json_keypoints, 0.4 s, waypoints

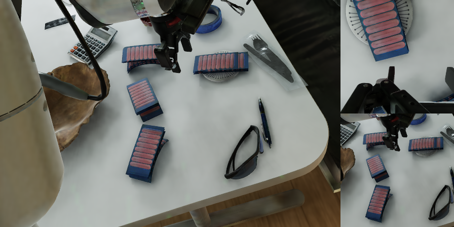R 584 36 75, -3 -3 -100, -97 24 2, 70. Camera -17 -219 717, 54 31 -78, 18 -95 -25
{"arm": {"points": [588.0, 40.1, 194.4, 628.0, 25.7, 73.5, 540.7, 47.2, 75.5]}}

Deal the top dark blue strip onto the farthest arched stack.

{"arm": {"points": [617.2, 19.9, 165.1, 661.8, 19.9, 44.9, 571.8, 18.2, 45.2]}}
